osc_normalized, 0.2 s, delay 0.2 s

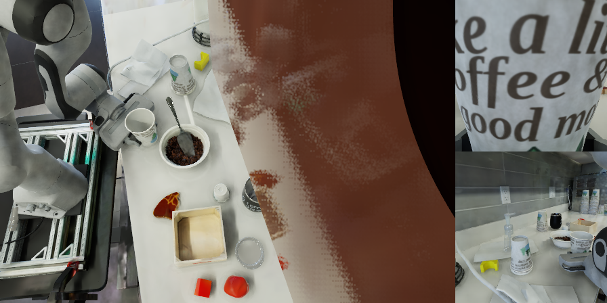R 270 143 31, 79 -57 -21, -59 -81 1, 68. Camera 494 -353 844, 4 45 -89, 100 -8 0

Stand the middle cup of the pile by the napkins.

[0.000, 0.002, 0.001, 0.002, -0.007, -0.002, -0.99]
